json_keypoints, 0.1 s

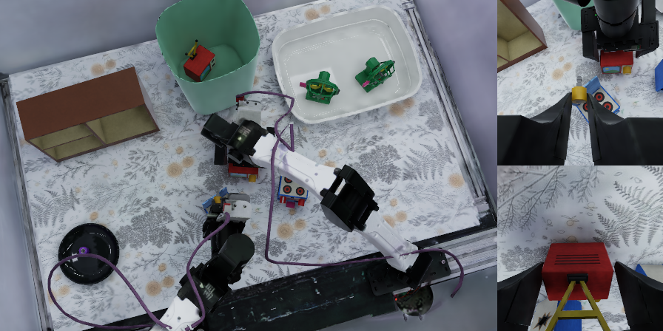R 381 7 43, 26 -12 -96, -35 -94 2, 91. L 262 100 200, 91 -19 -37, -29 -92 -26, 17. Camera 57 88 1387, 22 -6 -97, -27 -96 0
{"right": {"points": [349.2, 21.2, 157.9, 400.2, 58.7, 41.8, 361.4, -45.3, 44.3]}, "left": {"points": [152.2, 122.1, 244.4, 256.1, 82.6, 195.7, 267.0, 116.8, 205.2]}}

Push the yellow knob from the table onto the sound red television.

{"right": {"points": [340.4, 24.9, 156.6, 402.7, 61.7, 45.7, 363.5, -43.2, 45.4]}, "left": {"points": [152.0, 122.0, 244.4, 258.5, 90.3, 197.8, 264.3, 108.8, 203.0]}}
